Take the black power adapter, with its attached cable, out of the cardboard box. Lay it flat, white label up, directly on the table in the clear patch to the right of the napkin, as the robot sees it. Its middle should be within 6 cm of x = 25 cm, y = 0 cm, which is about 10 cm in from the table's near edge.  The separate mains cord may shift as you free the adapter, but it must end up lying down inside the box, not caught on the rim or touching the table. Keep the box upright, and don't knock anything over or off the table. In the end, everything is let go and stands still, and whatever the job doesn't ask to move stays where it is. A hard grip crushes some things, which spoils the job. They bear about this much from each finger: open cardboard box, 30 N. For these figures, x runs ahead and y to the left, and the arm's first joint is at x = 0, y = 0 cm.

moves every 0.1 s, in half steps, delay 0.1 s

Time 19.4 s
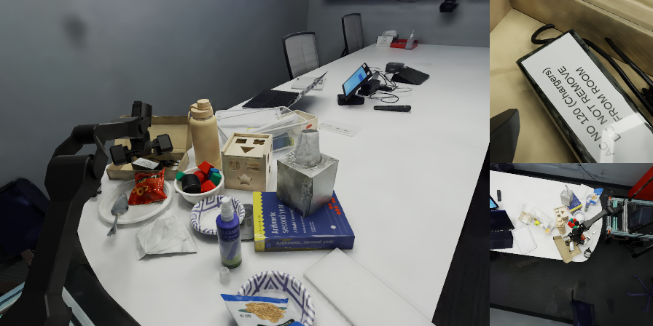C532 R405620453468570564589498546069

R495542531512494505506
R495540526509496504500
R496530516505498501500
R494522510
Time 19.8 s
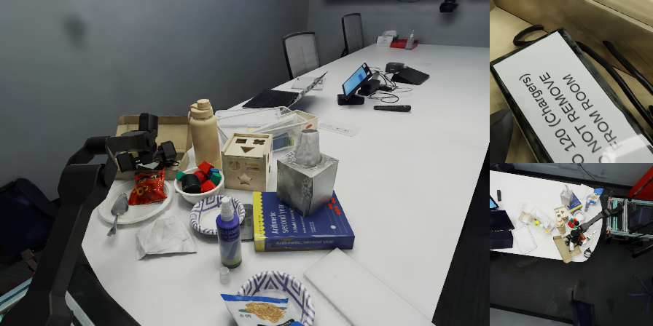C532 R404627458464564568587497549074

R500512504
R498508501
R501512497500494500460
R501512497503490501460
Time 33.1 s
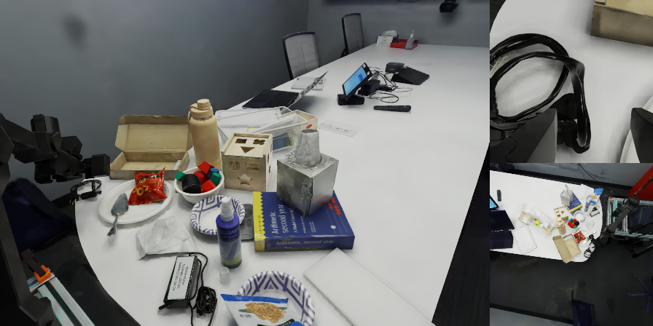C532 R374616419492573568599498514033

R493548520500506500500
R496540514
R499528510
R500524507
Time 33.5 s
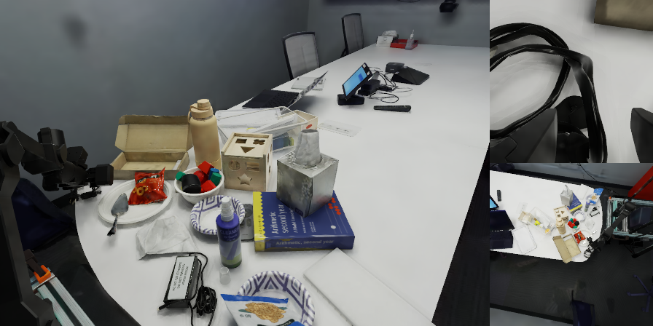C532 R373624422494573568599498511033

R499512503500500500467
R499504503500500500467
R500502500500500500481
hold
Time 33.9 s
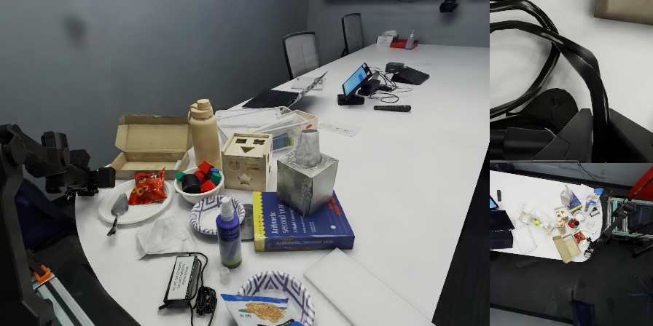C532 R373626423494573568599498511003

hold
hold
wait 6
R500486500
R497472499
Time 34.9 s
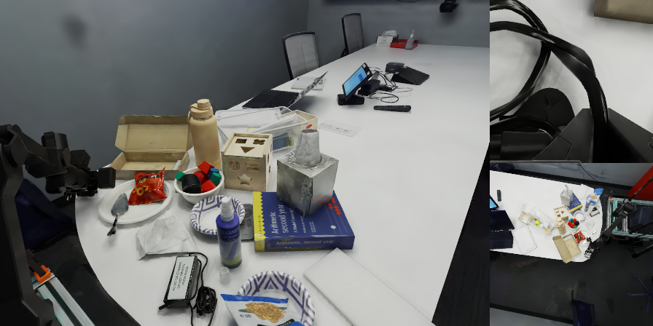C532 R373626422494573568599498511003

R501440502
R501420502
R513422511500504500498
R524436521500508500498
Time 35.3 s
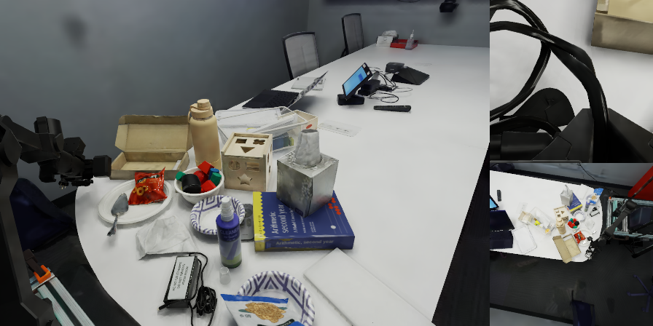C532 R373612423494573568599498510003

R550468538500516500498
R566492552500522500498
R581508561500526500498
R583508565500526500498
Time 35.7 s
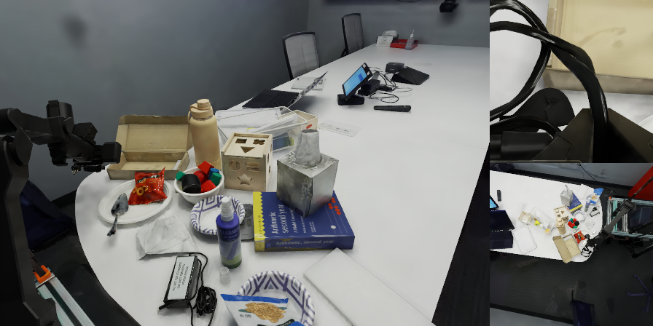C532 R385609433504573568600498497003

R581508566500526500498
R578508561500524500498
R565506550500520500498
R552506541500516500498
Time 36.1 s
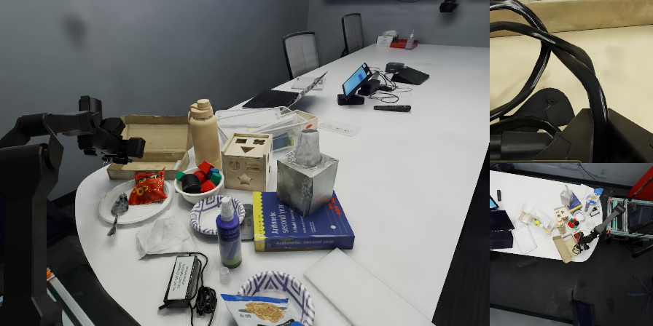C532 R401611445515573567598497480003

R535504528500512500498
R522504517500508500498
R510500508
R502500503
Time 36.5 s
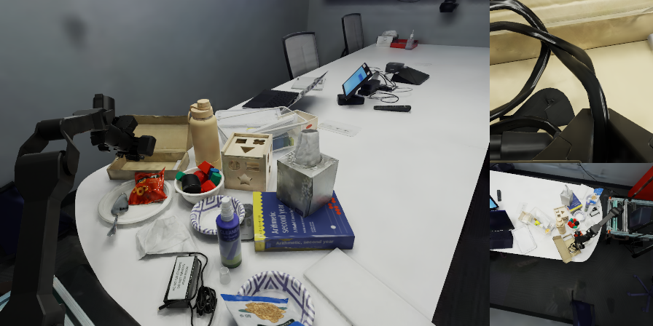C532 R406611450519573566597497474003

hold
hold
R500514500
R500528500
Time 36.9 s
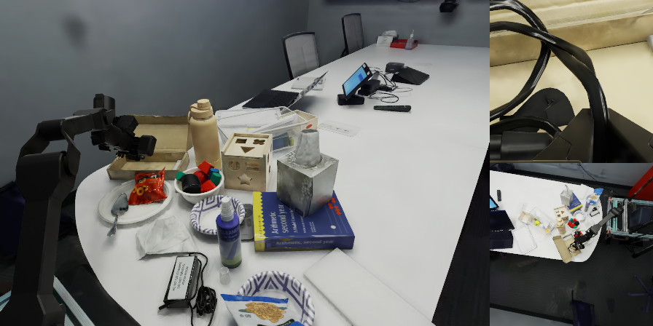C532 R406612450519573566597497474003

R500540500
R500542500
R500540500
R499538503
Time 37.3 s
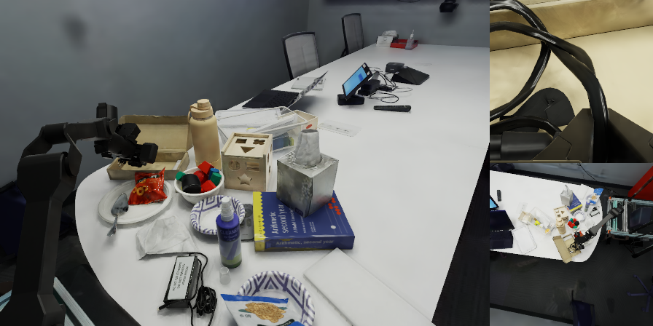C532 R406620450519573566597497474003

R498534501
R498528501
R500516500
R501506502
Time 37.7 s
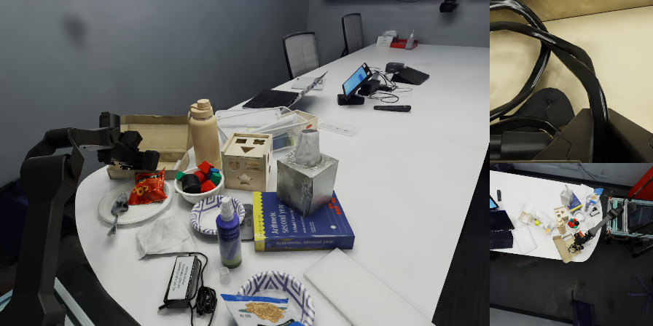C532 R406625450519573566597497474003

hold
hold
hold
hold
